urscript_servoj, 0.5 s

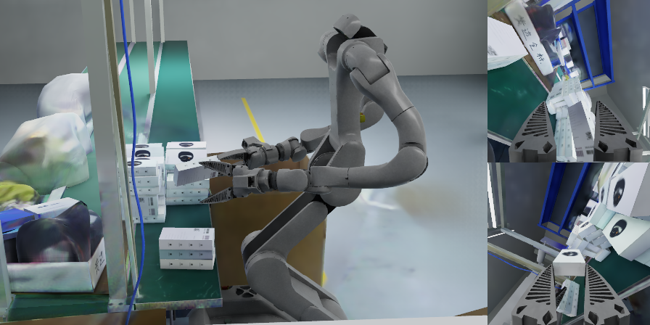R joints -129 -3 -4 -118 58 -10 24, 425 -66 186, 91 42 -2, 17 -41 -90, 76. L joints 119 35 10 -123 -92 -1 -1, 491 108 194, 89 -43 -16, -1 -35 93, 119. Camera 540 1843 896, -10 -93 -34, -99 11 0
servoj([-2.2581, -0.0580, -0.0646, -2.0552, 1.0155, -0.1715, 0.4190]) # right
rq_move(94) # right
servoj([2.0803, 0.6024, 0.1771, -2.1397, -1.6129, -0.0146, -0.0161]) # left
rq_move(3) # left

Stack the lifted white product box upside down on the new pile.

servoj([-2.1899, -0.0306, -0.0319, -1.9662, 1.3217, -0.4036, 0.4672]) # right
rq_move(180) # right
servoj([2.1043, 0.3157, 0.3461, -2.0104, -1.5900, -0.1089, -0.2857]) # left
rq_move(1) # left
